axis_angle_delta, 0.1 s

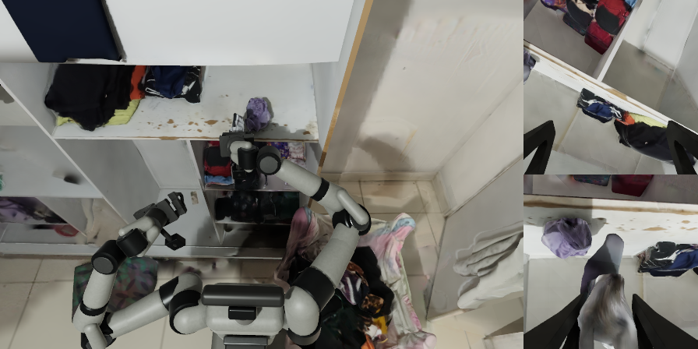R 503 48 126, 83 10 -55, -11 99 1, 39. L 279 240 91, 80 -4 -60, -27 86 -43, 89. Camera -137 -41 920, 53 1 -85, 2 -100 0

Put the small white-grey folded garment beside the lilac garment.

right position: 5.3 2.1 0.6; rotation: -0.29 0.19 0.94 1.1; gripper: 0.0
